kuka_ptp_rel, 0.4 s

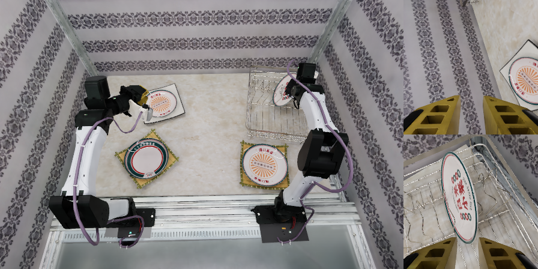R joints -10 102 88 -33 10 22, 478 -410 194, 63 -28 -73, -53 -84 -14, 18. L joints 3 74 77 -35 37 109, 366 207 327, 69 -58 -43, -34 27 -90, 19. Camera -160 5 952, 49 0 -87, -2 -100 -1

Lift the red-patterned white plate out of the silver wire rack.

R: PTP_REL {A1 0.05, A2 0.86, A3 -0.01, A4 0.79, A5 0.09, A6 0.17}
R: GRIP(18.5)
L: GRIP(18.7)
